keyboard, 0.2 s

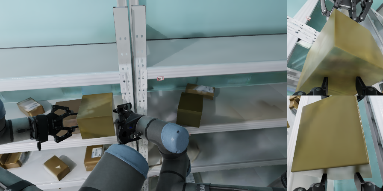R -118 477 570, -66 30 68, -5 -93 36, 48. L -266 479 557, 77 29 57, 8 84 -54, 47. Camera 696, -1 55 83, 100 2 0

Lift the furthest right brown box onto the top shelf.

R> d5 r9 s6 x1 L> d5 r9 s6 x1
